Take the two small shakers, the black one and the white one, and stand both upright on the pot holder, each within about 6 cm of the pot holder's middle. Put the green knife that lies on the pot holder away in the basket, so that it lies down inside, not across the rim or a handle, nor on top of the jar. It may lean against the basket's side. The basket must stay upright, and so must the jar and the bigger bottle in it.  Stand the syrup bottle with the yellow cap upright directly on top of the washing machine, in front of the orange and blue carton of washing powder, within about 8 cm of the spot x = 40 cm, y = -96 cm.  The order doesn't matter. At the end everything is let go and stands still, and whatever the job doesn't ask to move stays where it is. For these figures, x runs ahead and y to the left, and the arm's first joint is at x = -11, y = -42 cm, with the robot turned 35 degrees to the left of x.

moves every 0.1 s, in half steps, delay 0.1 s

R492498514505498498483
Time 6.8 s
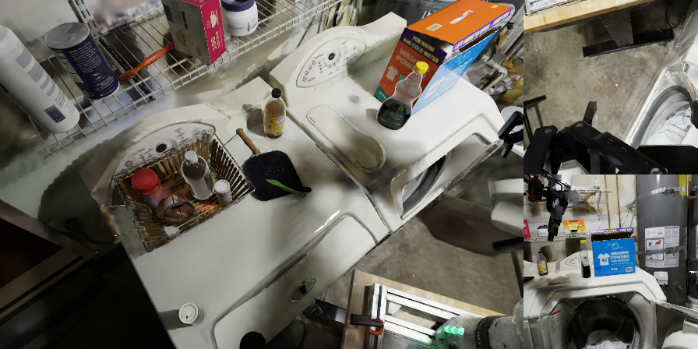C560 R647635334501594467413517546083e626544241

R486494526511498497483
R472490553519496494485
R459484571525494491494
R441476598535494489500
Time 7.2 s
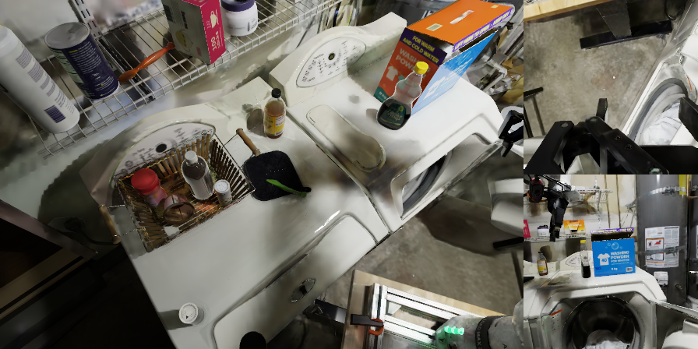C560 R645635338503596473412516545066e626544241

R431472615542494486500
R423468631548494487500
R419466638551492485500
R419466645551492485500
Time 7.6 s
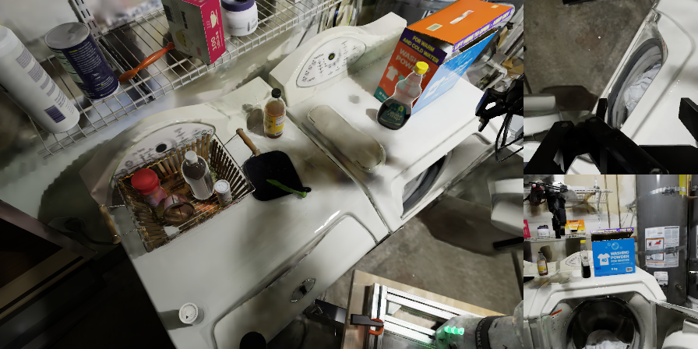C560 R635631356510599495411511543066e625544241

R422468649552492483500
R424472650551492485500
R426474651552492487500
R429478641547492489500
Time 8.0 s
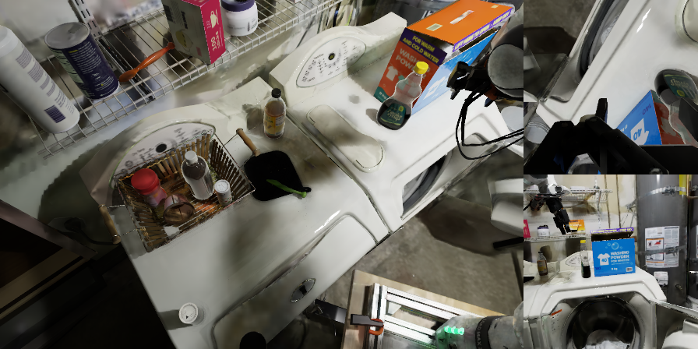C560 R623626378518595524409506541066e623544244

R433480632543492491500
R443482619538494493500
R451484608535496494500
R461486593530496496500
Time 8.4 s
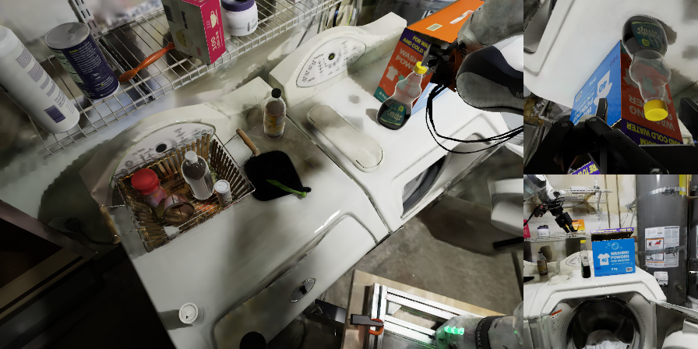C560 R613622396521586546407503537066e624544252

R468490580524498497500
R481498560516500500500
R491506547511500501500
R497506530
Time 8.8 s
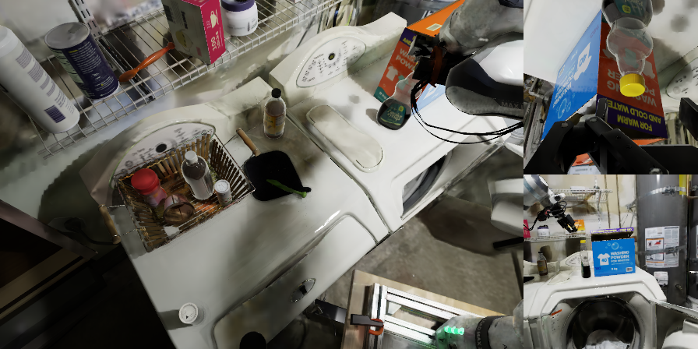C560 R609622406522580557406501535066e625544259

R499502520
R500498513
R498496508
R499496506
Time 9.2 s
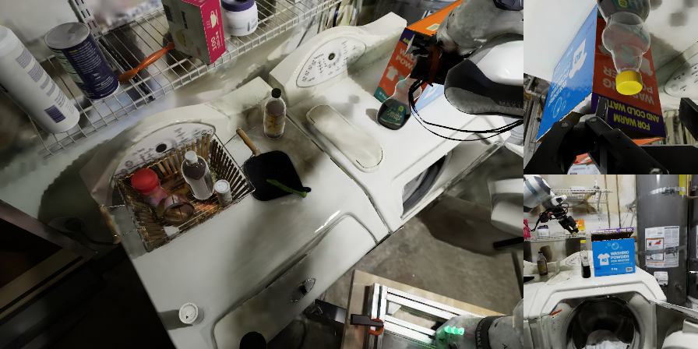C560 R609622409521579558406500534066e626545261

R499498506
R501500507
R500500504
hold
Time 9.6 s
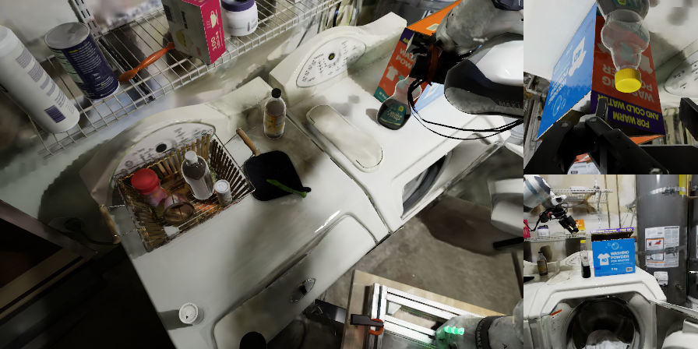C560 R608622409521578558406500535066e626545261

hold
hold
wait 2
R504514497
R506526497500496500500
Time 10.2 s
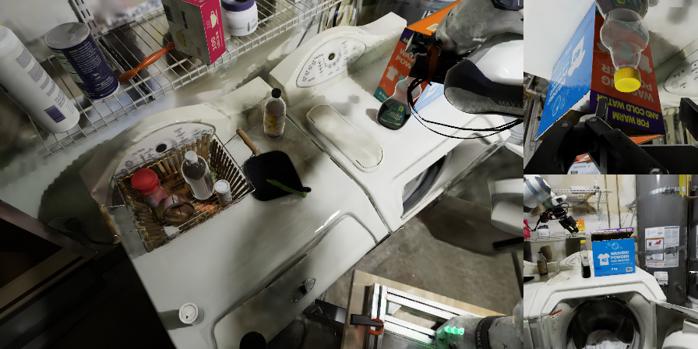C560 R608622409521578558406499535066e626545262

R512550499500494500500
R516570500498492499500
R520580506498492499500
R519582510497494501500
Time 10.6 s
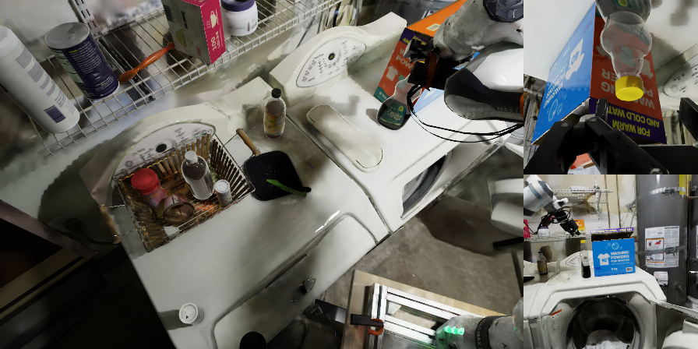C560 R610628411520578559405500532066e627546265

R517574518
R516564525
R513552527
R511542531
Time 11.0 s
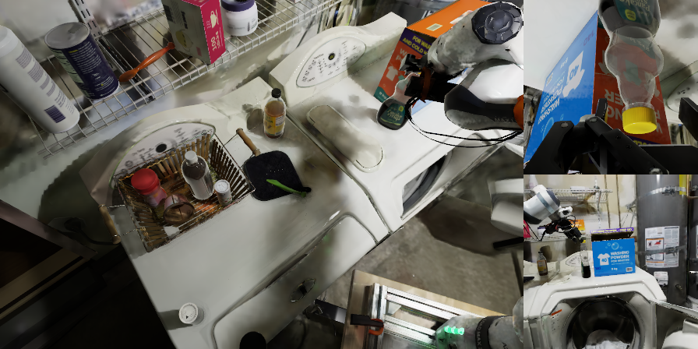C560 R612639413519579559405500530066e631547272

R508534532
R507530529
R506524523
R504518518
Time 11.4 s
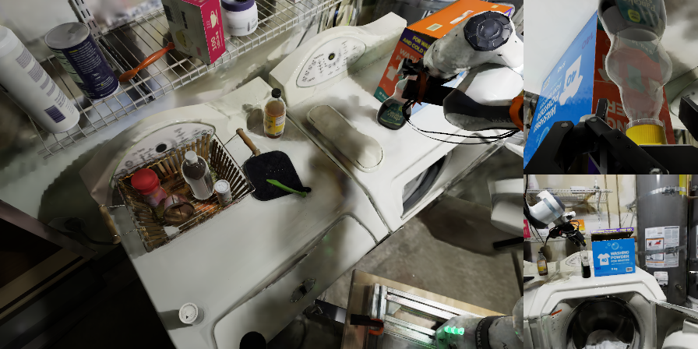C560 R614644417518579559405500530066e633549277

R501510512
R501504507
R498500504
hold
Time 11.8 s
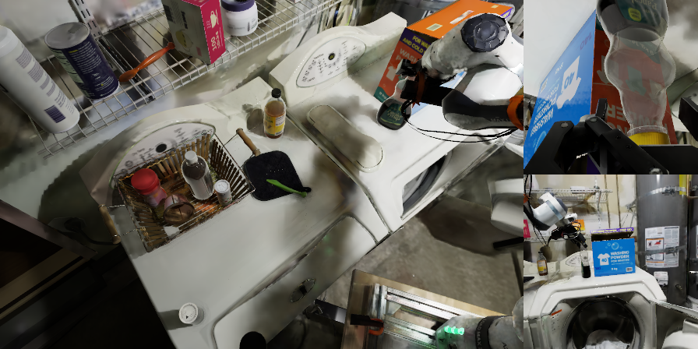C560 R614646419518579558405499530066e634550280

hold
hold
hold
hold
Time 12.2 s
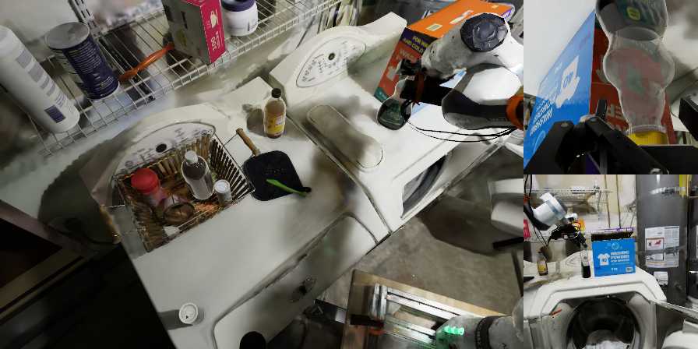C560 R614646419518579559405499530066e634550280

hold
hold
R503500499500500500460
R503500499500500500460
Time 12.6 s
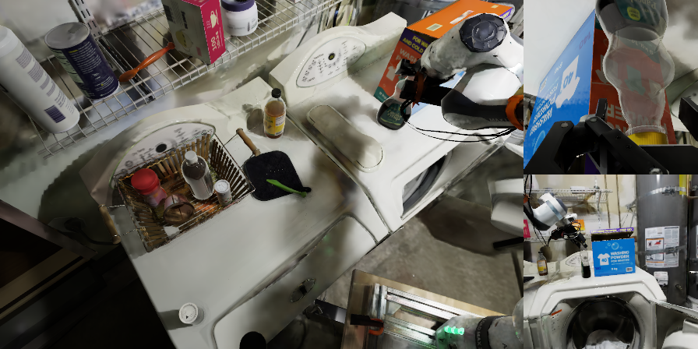C560 R614646419518579559405500530065e634551280

R500500500500500500460
R500500500500500500460
R500500500500500500460
R500500500500500500461
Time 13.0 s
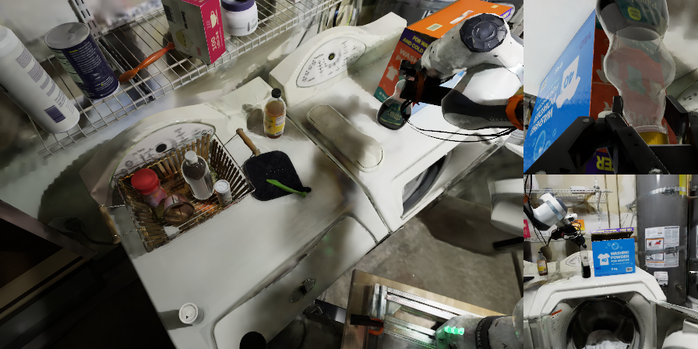C560 R614646419518579559405500530040e634551280

R500500500500500500461
R500500500500500500461
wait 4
R500486500
R500470500
R510460485500496500490
R521450470500492500490
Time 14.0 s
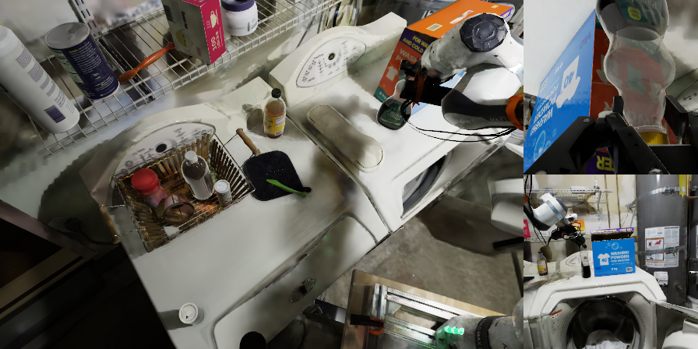C560 R614646419518579558405499531040e634550280

R543440450501486498490
R561436428502482496490
R585434414503480495490
R599434408504478493490
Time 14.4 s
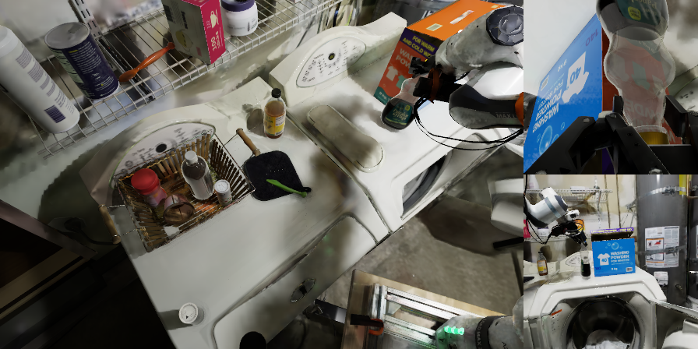C560 R620641415512580558403497524040e633548273

R618436420504476493490
R628436435507474492490
R629444467507474492490
R623454496507472495490
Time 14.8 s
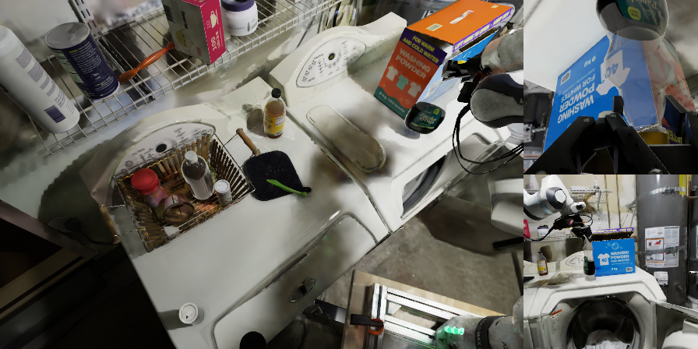C560 R636636407507580559401497515039e631545263

R605468529507472495490
R589478555505472496490
R567488577504474497490
R555496591503474499490
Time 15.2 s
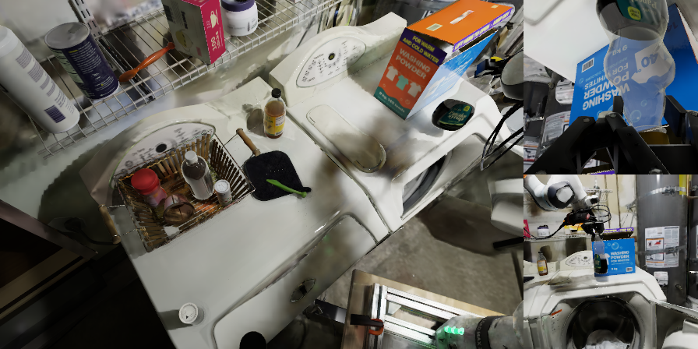C560 R654633408502579561400500505039e634545263

R541504597502476501490
R535508596502476501490
R527512589502478501490
R524514581502480501490
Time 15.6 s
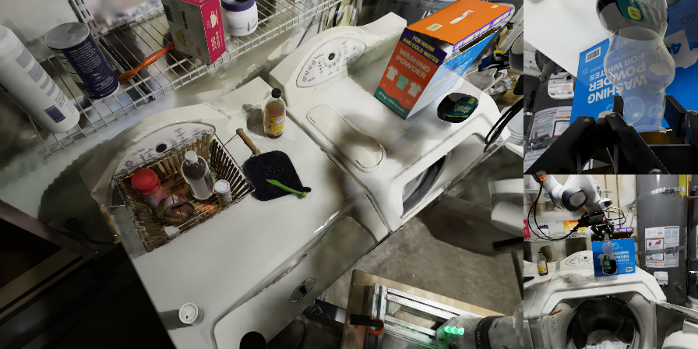C560 R661636419497579561400500495039e638548274

R517518566504486502490
R508520552503490504490
R501520537503492504490
R495516527503492504490
